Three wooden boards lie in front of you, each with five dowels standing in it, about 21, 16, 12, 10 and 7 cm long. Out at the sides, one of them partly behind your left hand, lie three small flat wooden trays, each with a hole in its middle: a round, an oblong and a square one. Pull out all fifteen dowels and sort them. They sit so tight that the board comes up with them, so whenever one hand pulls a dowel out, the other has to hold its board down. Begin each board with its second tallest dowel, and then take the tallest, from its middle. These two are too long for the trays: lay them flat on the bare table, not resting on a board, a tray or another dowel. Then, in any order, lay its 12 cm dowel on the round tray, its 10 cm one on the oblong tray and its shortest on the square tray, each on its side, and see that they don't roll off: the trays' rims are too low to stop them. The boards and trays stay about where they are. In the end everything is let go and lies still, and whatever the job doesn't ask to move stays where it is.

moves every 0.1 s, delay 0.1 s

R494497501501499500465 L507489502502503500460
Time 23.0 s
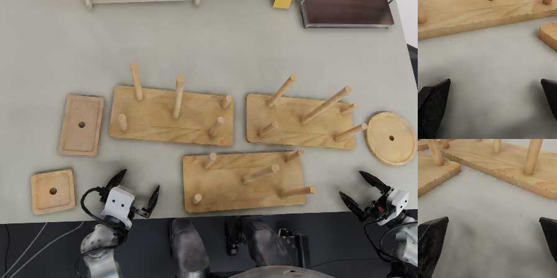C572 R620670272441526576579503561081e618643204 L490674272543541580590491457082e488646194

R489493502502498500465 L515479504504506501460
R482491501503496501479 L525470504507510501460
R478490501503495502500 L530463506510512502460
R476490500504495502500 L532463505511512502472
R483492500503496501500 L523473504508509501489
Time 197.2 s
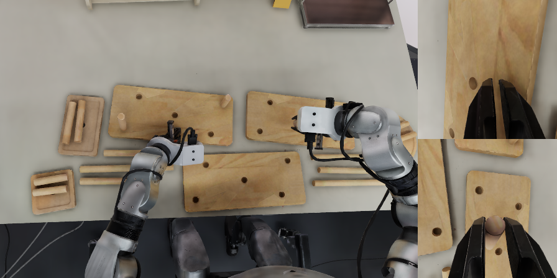C572 R573645301458586530503469595015e615614251 L509672301534569564508566425004e480640229

R542506500505501485490 L500505497
R542506500505501485490 L500504498
R542506500505501485490 L500504498
R543506500505501485490 L500504498
R542505500505501485490 L500503498
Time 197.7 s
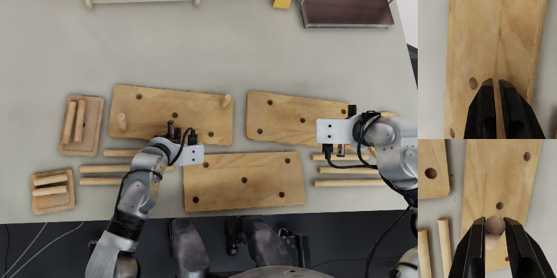C572 R590648299478591535495464593015e621612245 L509672301534568564508566426004e480640228

R543505500505502485490 L500503498
R544505499505502484490 L500503498
R543505499504502485490 L500503498
R543505499504501484490 L500503498
R544505498504501484490 L500503498
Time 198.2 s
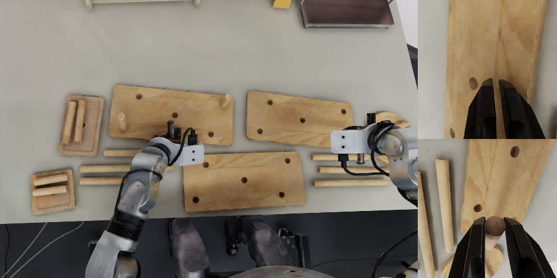C572 R607652297500592538487462591015e626610238 L509672301534568565508566426004e480640228

R546505498504502484490 L500503498
R546505497503502484490 L501503498
R546506497503502484490 L501503498
R548507496503503484490 L500503498
R534504498503502489490 L501503498
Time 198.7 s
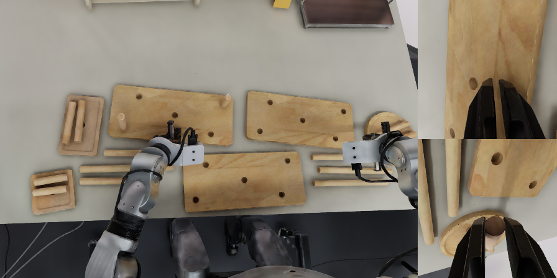C572 R624656295520589541477464591015e628608233 L509672301534568565508566426004e480640228

R535505498503502489490 L501503498
R540507497503502488490 L501503498
R545510495503503486490 L501503498
R536506497503502489490 L501503498
R531504497502502491490 L501503498
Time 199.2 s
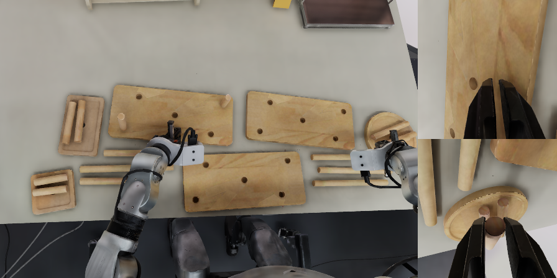C572 R637662293534584542472466590015e629609231 L509672301534568565508566426004e480640228

R529503497502502492490 L501503498
R528503495501502492490 L501503498
R525502496501501492490 L501503498
R522501496501501493490 L501503498
R521500496501502494490 L501503498
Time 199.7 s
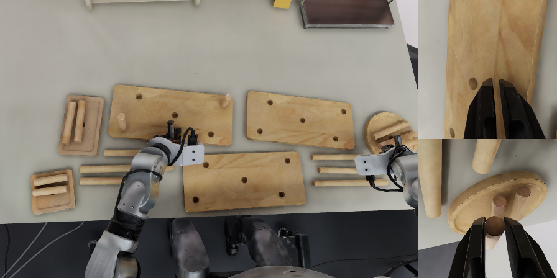C572 R645665291540581543468468589015e630610230 L509672301534568565508566426004e480640228

R518500497501502495490 L501503498
R518499497502502495490 L501503498
R518500497501502495490 L501503498
R517500497501502495490 L501503498
R515498497501502496490 L501503498
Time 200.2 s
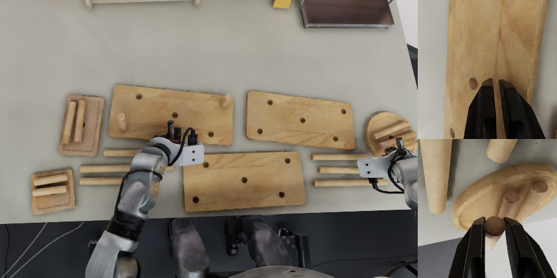C572 R649666291544579543466470589015e630610229 L509672301534568565508566426004e480640228

R511498498501501498490 L501503498
R510498498 L501503498
R510497498501502498490 L501503498
R510497497501503498490 L501503498
R510497497501503498490 L501503498
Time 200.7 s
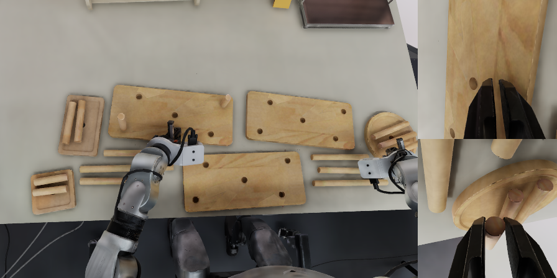C572 R650667290544578544465470589015e630610229 L509672301534568565508566426004e480640228

R508496499501502498490 L501503498
R505496500 L501503498
R503498500 L501503498
R502499500 L501503498
L501503498
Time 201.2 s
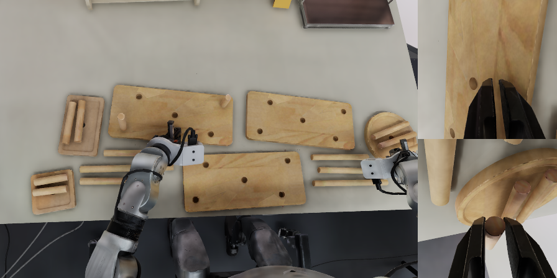C572 R652666290546577543467470589015e630611229 L509672301534568565508566426004e480640228

L501503498
L501503498
L501503498
R497505502 L501503498
R493511503 L501503498
R494514504 L501503498
R496514502 L501503498
R499510501 L501503498
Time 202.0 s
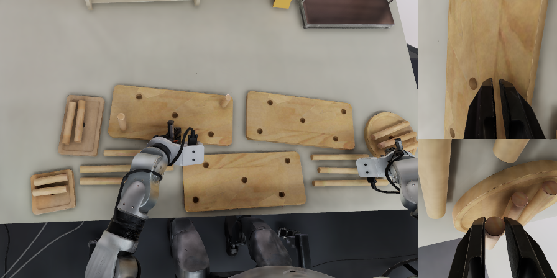C572 R650669291547577544467469589015e629612230 L509672301534568565508566426004e480640228

R499507501 L501503498
R498504500500500500514 L501503498
R498503500 L501503498
R497502500500499500505 L501503498
R497501500499499500495 L501503498
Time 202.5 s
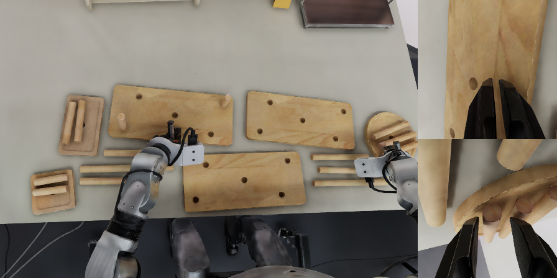C572 R651670291548576544467469589026e629614231 L509672301534568565508566426004e480640228

R497499500 L501499500500500499500
R498496500 L502494501501500499500
R499487498 L502486501
R500480494 L501478501
R485483503501498505500 L503476506502500497540
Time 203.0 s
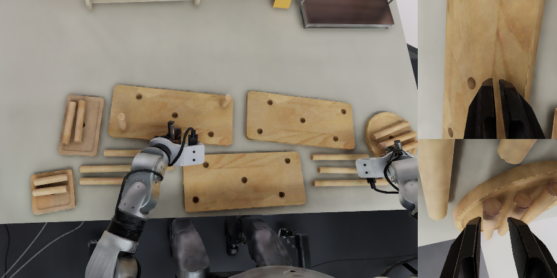C572 R651668290548576543467471590022e629613231 L509672300533570563508564424004e480640229

R468491513502495509500 L506475513502498495540
R469496514502495508500 L506479514502498495527
R468497513502494508500 L506482513501498494508
R464496515502494509500 L507484512500499493500
R459494517502493510500 L509482513500499493500
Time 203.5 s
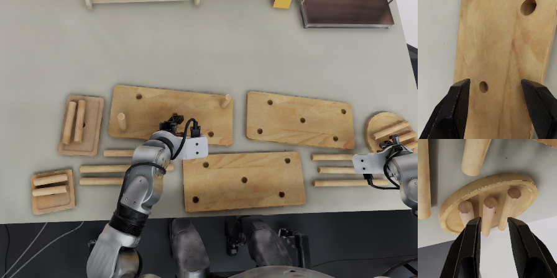C572 R641664294539579547464466587022e629610231 L511667303536571561512561422045e481639232

R458496516502493510486 L509484512500498493500
R458499515502492510486 L509486512500498492500
R458500514503492510493 L509487511499498492500
R458499514503493510500 L509488512499498492500
R456499514503493510500 L509489511499498492500
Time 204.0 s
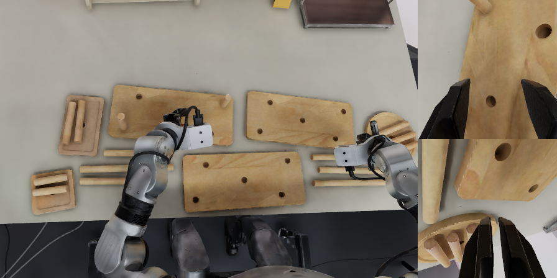C572 R624664301522582553461458582005e627613235 L515664306541570558521555419045e483640236

R457500514503493510500 L509490511499498492500
R457499512503493510500e492514510 L509490511499499493500
R456498512503493510500e491514510 L510490511499499492500
R458495512503493510500 L509491510499499492500
R458495511503493509500 L510490510499498492500
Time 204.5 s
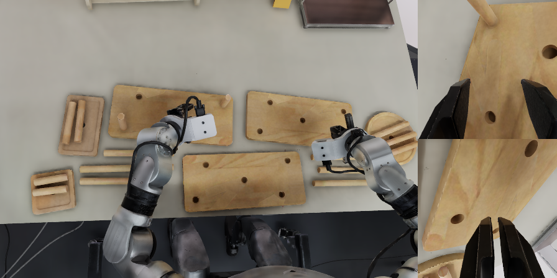C572 R606665306505582557459450576005e624618240 L519664308547570554528546416045e486640240

R457495510503493510500 L510489511499498492500
R457495509503493510500 L510488511499498492500
R457495508503493510500 L510489511499499492500
R455495508503493510500 L510488511499499492500
R456495507503493510500 L510488511500499492500
